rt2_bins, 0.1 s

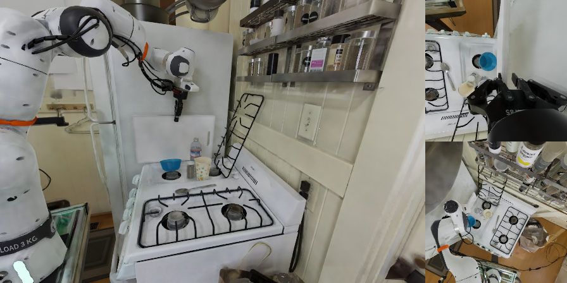R 525 414 267, -13 17 -98, 21 97 14, 34. Camera 251 -533 467, 45 84 -32, 89 -46 5

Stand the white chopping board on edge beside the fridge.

0 128 128 129 129 127 128 158
